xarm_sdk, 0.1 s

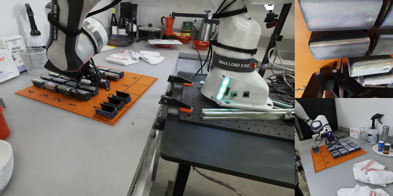R 538 33 25, 12 -40 -91, 99 -5 15, 81. Camera 94 594 350, 25 -83 -50, -95 -32 5
arm.set_servo_cartesian([538.2, 32.6, 24.6, 170.5, 22.7, 83.6])
arm.set_gripper_position(778)

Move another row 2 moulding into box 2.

arm.set_servo_cartesian([544.2, 32.0, 29.8, 179.3, 22.0, 85.9])
arm.set_gripper_position(780)
